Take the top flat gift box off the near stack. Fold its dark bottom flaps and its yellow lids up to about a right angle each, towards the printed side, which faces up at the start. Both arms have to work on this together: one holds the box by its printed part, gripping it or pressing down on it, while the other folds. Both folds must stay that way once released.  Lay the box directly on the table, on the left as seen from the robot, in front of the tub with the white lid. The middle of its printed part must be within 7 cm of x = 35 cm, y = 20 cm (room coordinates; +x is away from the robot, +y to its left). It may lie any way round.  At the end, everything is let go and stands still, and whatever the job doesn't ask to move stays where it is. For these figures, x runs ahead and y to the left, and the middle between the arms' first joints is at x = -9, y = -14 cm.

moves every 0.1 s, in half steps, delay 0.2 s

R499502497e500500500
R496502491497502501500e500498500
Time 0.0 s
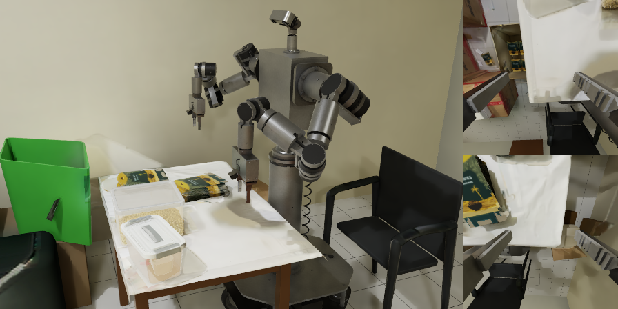C520 R454668811498600496463503593078e469625867 L510667603498600500469499595078e563623580

R494506485495504502500e501500503
R491510479494504503500e501498503
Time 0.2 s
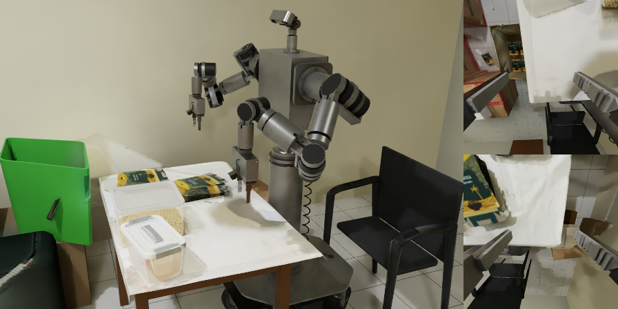C520 R454669810498600494464505593078e469625867 L510667603498600500469499595078e563623580

R487514474492506502500e501498503
R484518471490508501500e503498504
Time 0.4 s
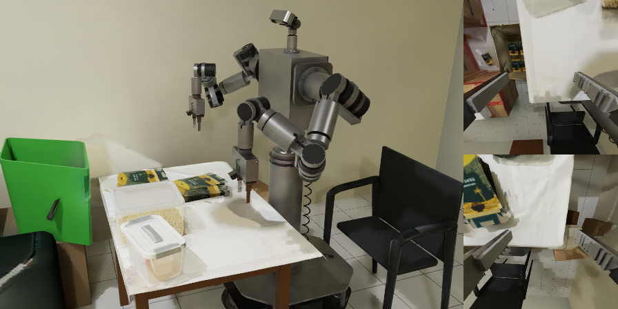C520 R453670808498600493465506593078e469625868 L510667603498600500469499595078e563623580

R483520465489510503500e503498506
R480524462486510504500e503498506
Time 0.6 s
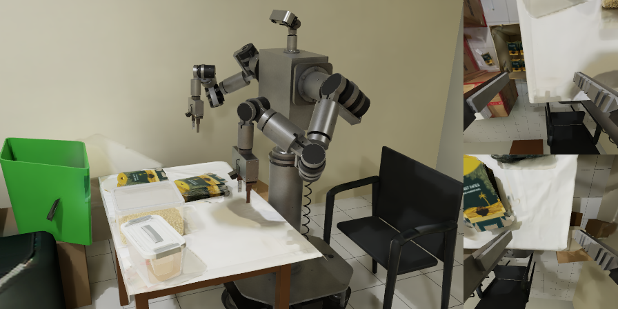C520 R451672804497599488468510594078e470625868 L510667603498600500469499595078e563623580

R477526460484510505500e506498510
R473528458484510505500e504498509
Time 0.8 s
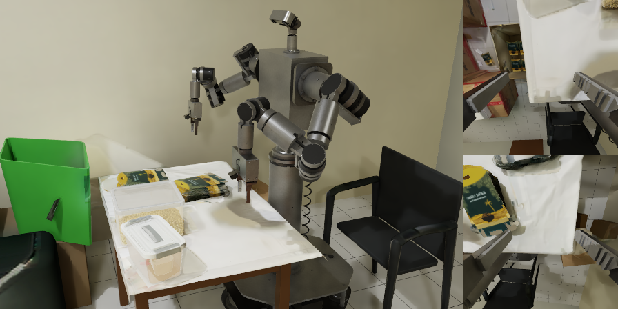C520 R450675801496599484471514595078e470625869 L510667603498600500469499595078e563623580

R471530458484510505500e505498507
R469530457483510506500e507498508
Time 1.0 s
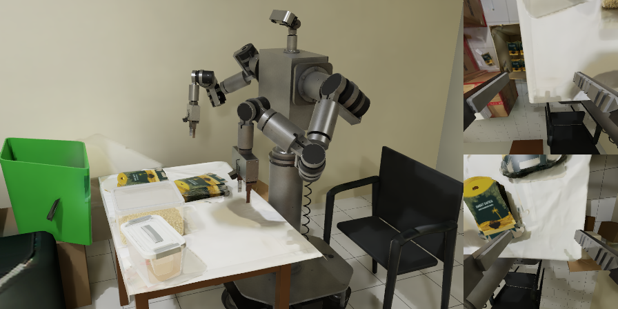C520 R447678797494597478474519595078e471625870 L510667603498600500469499595078e563623580

R468530459482510508500e506498510
R467532461482510508500e508498511
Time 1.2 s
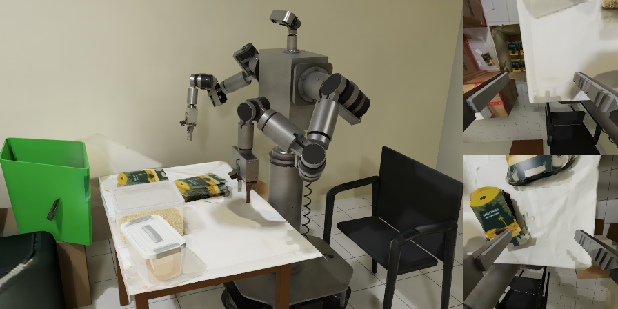C520 R444681792491596472478525594078e472625871 L510667603498600500469499595078e563623580

R468532464482508508500e506498510
R469532465481506510500e508498511
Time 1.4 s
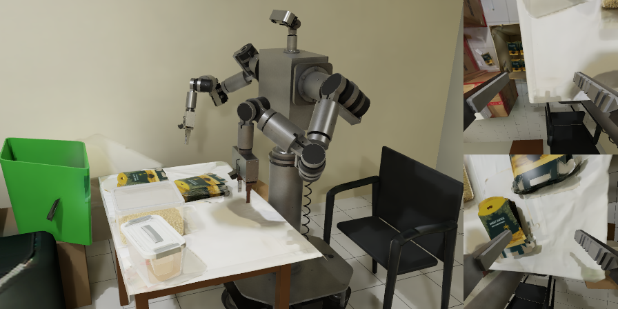C520 R440685788487593466481531593078e472624872 L510667603498600500469499595078e563623580

R473532467479506509500e509498512
R478530469479504509500e508498511
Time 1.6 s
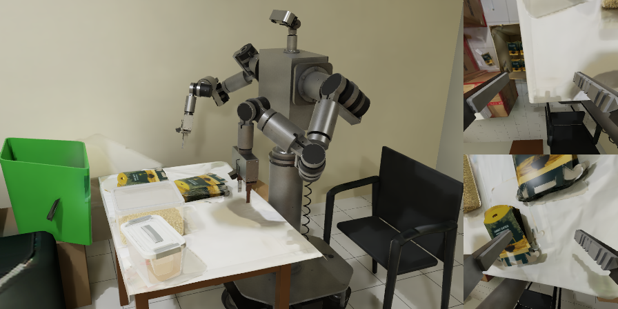C520 R436690783482589458483539590078e474624874 L510667603498600500469499595078e563623580

R481528473479500509500e508498511
R486528476480498507500e508498511
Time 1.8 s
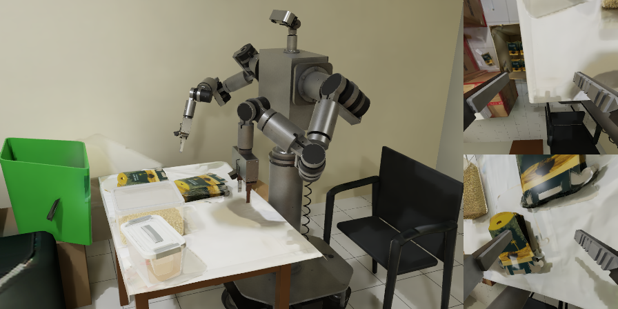C520 R434693780478585451482546587078e475624875 L510667603498600500469499595078e563623580

R494526478480498507500e508498511
R504524480480496507500e508498511
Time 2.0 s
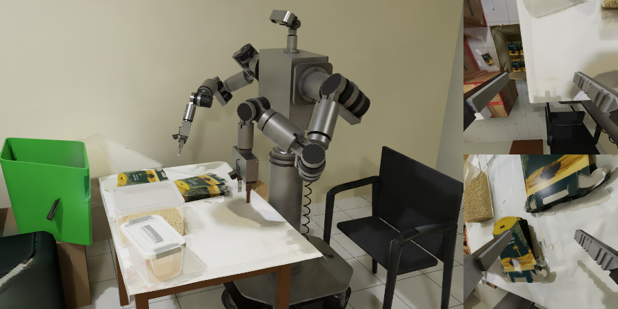C520 R432696779477581447481550585078e475624876 L510667603498600500469499595078e563623580

R511524485481494505500e509498512
R518522487479492504500e509498512
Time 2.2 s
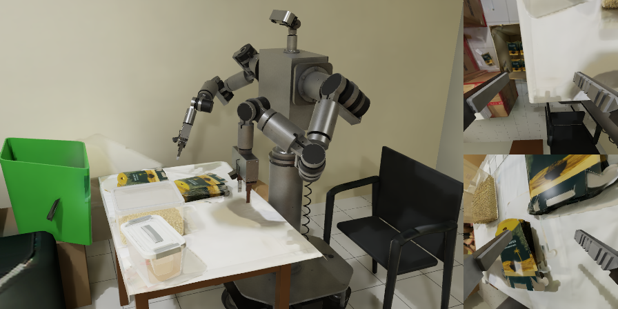C520 R432699777475577441479556580078e476624878 L510667603498600500469499595078e563623580

R526518490480490503500e509498512
R535516494481488501500e509498509
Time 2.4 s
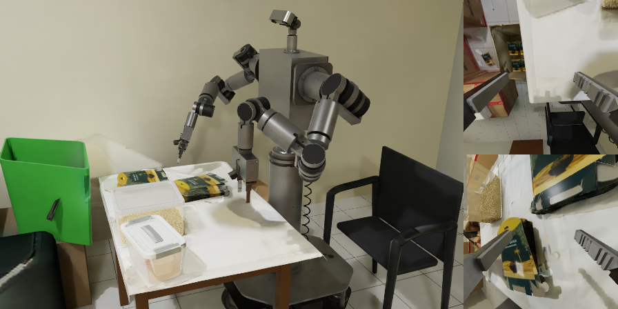C520 R434701776475571434476561575078e478624879 L510667603498600500469499595078e563623580

R540514497482488499500e508498511
R547512499483488497500e509498509
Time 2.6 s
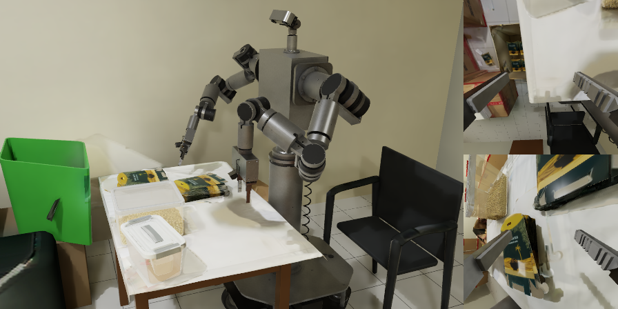C520 R437703775478566428473566570078e479623880 L510667603498600500469499595078e563623580

R552510501482488495500e509500509
R556506506482486495500e510500510
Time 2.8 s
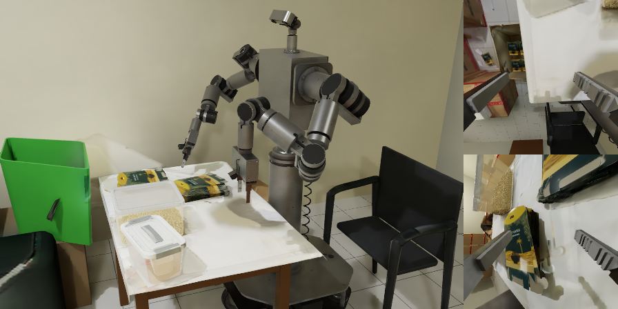C520 R442705775482562424470571564078e479623881 L510667603498600500469499595078e563623580

R560504508484484496500e509498509
R559502510485488494500e507498508
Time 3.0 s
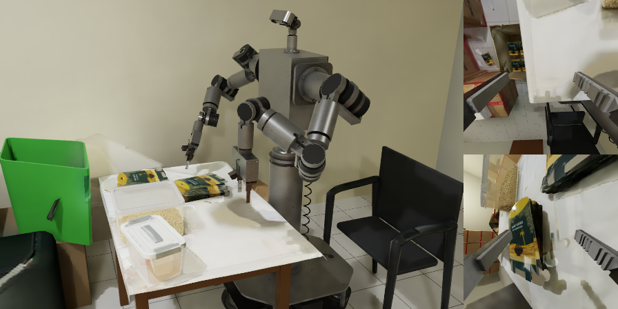C520 R448706776487557419469575558078e480623882 L510667603498600500469499595078e563623580

R556500511488488493500e507498508
R555498512489490491500e506498506
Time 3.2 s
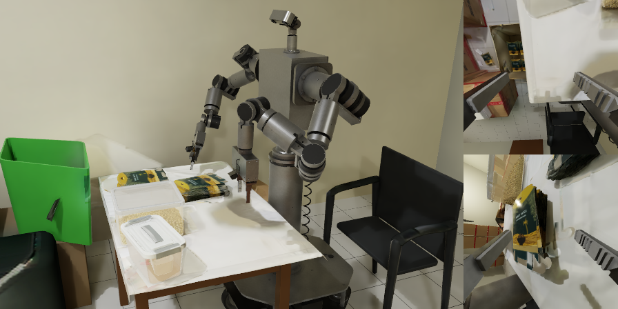C520 R454706778492553415467579552078e481623883 L510667603498600500469499595078e563623580

R550496512489490491500e506498506
R544496511490490492500e504500505
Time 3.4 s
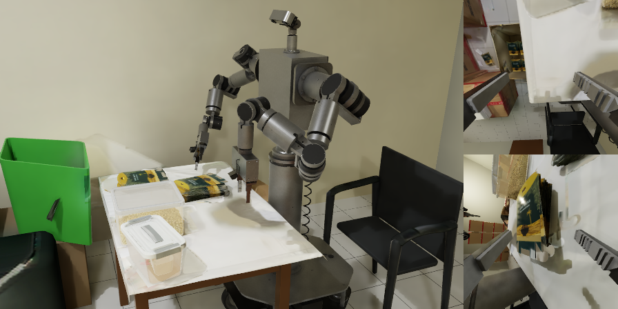C520 R460707779497549413467582548078e482623884 L510667603498600500469499595078e563623580

R541496509491490495500e503500504
R532496509494494494500e503500504
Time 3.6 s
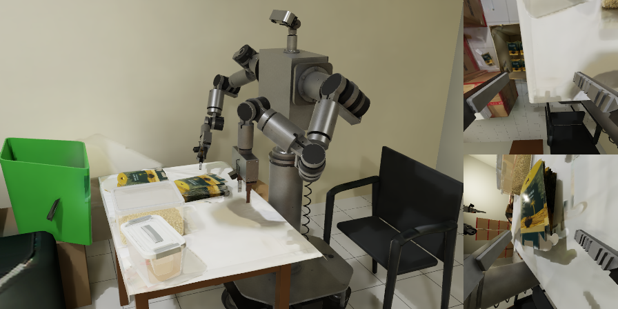C520 R465706781501546411469585543078e483623885 L510667603498600500469499595078e563623580

R522494505496496495500e503498504
R513496501e500500500
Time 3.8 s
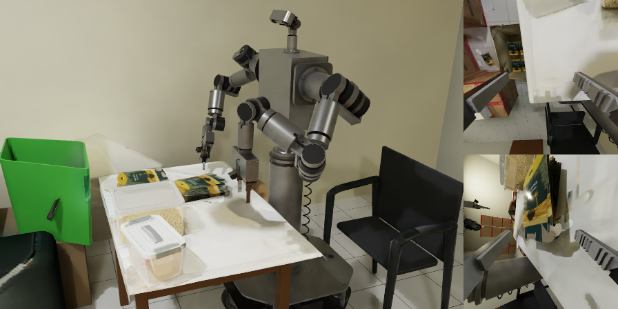C520 R468706782504544410469586541078e483623885 L510667603498600500469499595078e563623580

R505498498e498500499
R504498497
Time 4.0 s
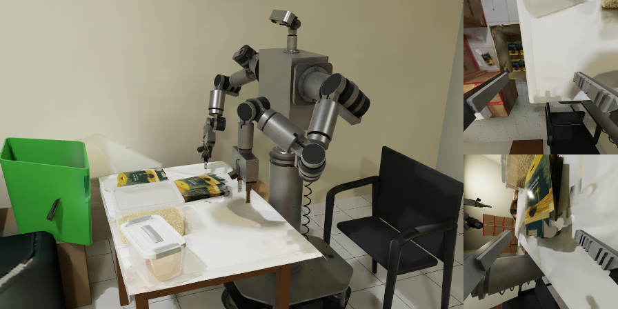C520 R469706783505543410470586540078e483623885 L510667603498600500469499595078e563623580

R504498497
R504498497
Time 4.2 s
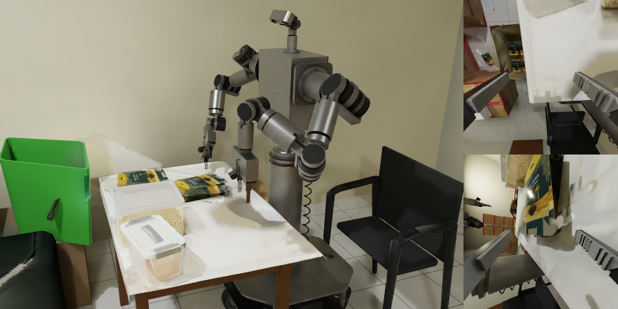C520 R470706783505543410469586540078e483623885 L510667603498600500469499595078e563623580

R502496497
hold
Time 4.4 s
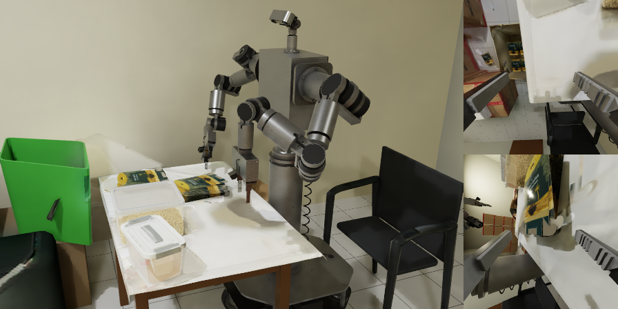C520 R470706783505543410469586540078e483623885 L510667603498600500469499595078e563623580

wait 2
R507506495496498495500
R512514491492494493500
R513516489492494493500
R514514487491494491500
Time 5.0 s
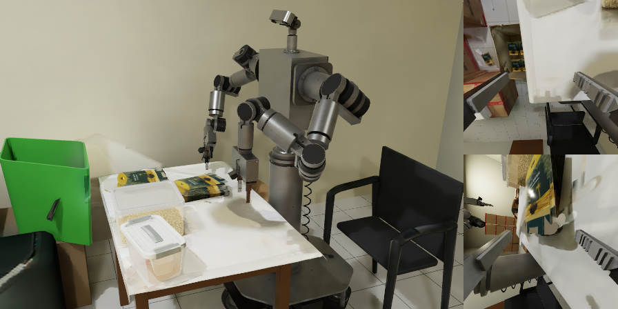C520 R471707782508540409471588537078e482624883 L510667603498600500469499595078e563623580

R512514486491494491500
R512512486492496493500
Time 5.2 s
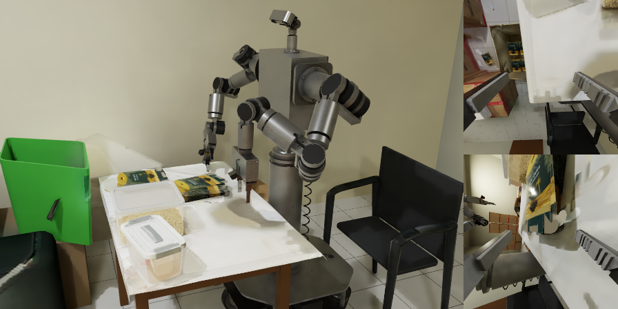C520 R473709781511537408474591533078e481627880 L510667603498600500469499595078e563623580

R508506490495498497500
R508506490497498498500
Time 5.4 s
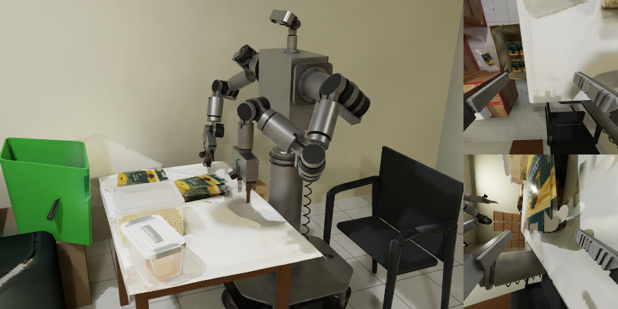C520 R474710779514534407475592530078e481630877 L510667603498600500469499595078e563623580

R509506489497498496500
R509504489497498496500
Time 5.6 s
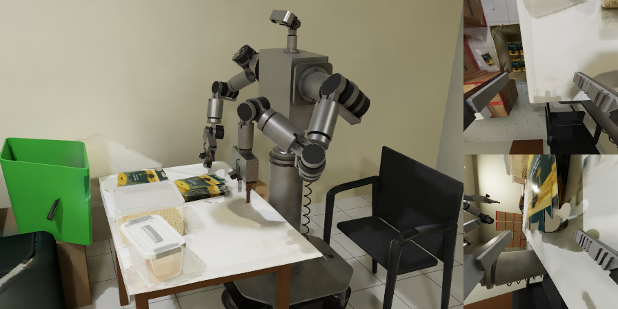C520 R474711778515533407475593529078e480631876 L510667603498600500469499595078e563623580

R507502488
R505502487497500498500
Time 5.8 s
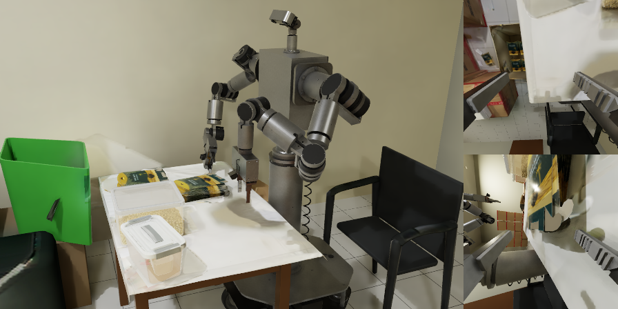C520 R475711777516532406477593528078e480632875 L510667603498600500469499595078e563623580

R504502489
R506500490
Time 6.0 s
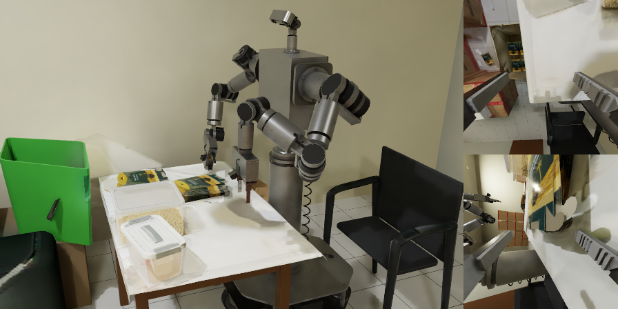C520 R476712776516531406477594527078e480633874 L510667603498600500469499595078e563623580

R505498491497498498500
R504498493495498497500
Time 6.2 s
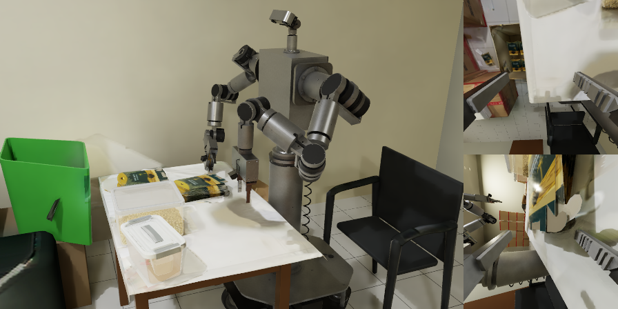C520 R476712775516531406478594527078e480634873 L510667603498600500469499595078e563623580

R504496493495500497500
R504496493
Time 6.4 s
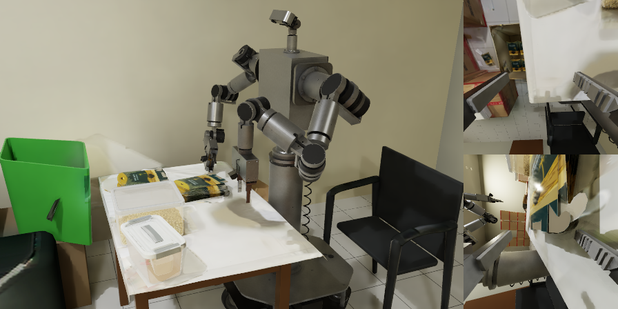C520 R477711774517528405479595524078e480635871 L510667603498600500469499595078e563623580

R504498493497500498500
R503498495
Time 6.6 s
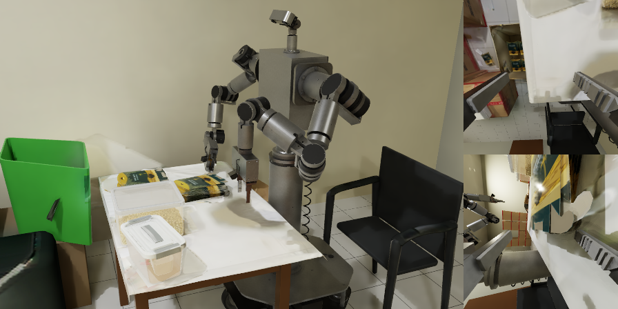C520 R477711773517526405479595523078e481635871 L510667603498600500469499595078e563623580

hold
R504490493490500494500
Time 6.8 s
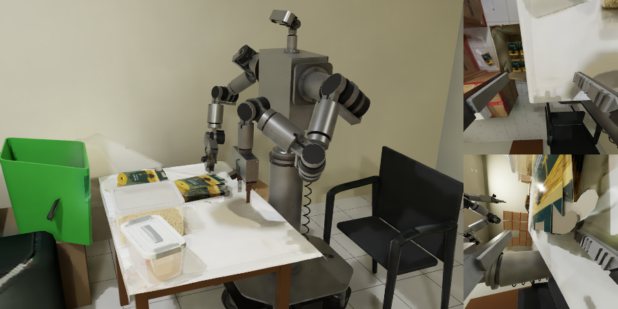C520 R477711773517526405480595522078e481635871 L510667603498600500469499595078e563623580

R507482488480498487500
R505490491489498491500
